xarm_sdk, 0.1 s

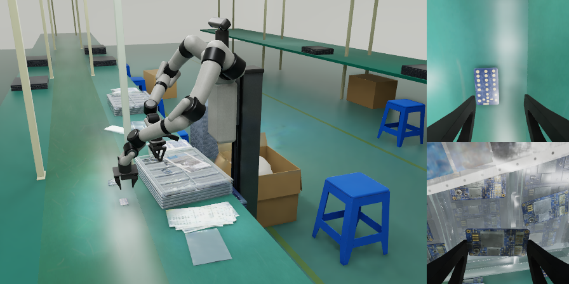R 322 -93 119, -3 12 -99, -7 99 12, 59. L 501 75 73, -2 -22 -97, -100 1 1, 49. Base. Camera 647 1681 853, -30 -89 -34, -95 32 0
right.set_servo_cartesian([321.9, -93.3, 118.7, 173.1, -1.3, -176.0])
right.set_gripper_position(561)
left.set_servo_cartesian([500.7, 75.3, 72.6, 179.2, -12.9, -90.5])
left.set_gripper_position(463)
base.move(0.0, 0.0, 0.0)

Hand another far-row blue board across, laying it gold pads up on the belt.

right.set_servo_cartesian([336.1, -83.2, 136.2, 162.4, -3.6, -180.3])
right.set_gripper_position(514)
left.set_servo_cartesian([493.8, 80.2, 116.4, 179.3, -25.0, -89.9])
left.set_gripper_position(471)
base.move(-0.1, -0.2, 0.0)
